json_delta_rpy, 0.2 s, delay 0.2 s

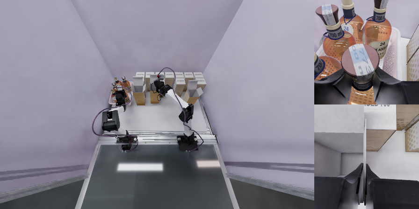R 462 -26 258, 83 -1 -56, -1 -100 0, 3. L 469 389 199, 96 27 -3, 27 -96 0, 32. Camera -165 11 956, 53 -1 -85, 0 -100 1

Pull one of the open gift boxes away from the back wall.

{"right": {"position": {"x": 0.4, "y": -0.1, "z": 5.9}, "grip": 0.02}, "left": {"position": {"x": -0.3, "y": 0.0, "z": 0.0}, "grip": 0.00}}
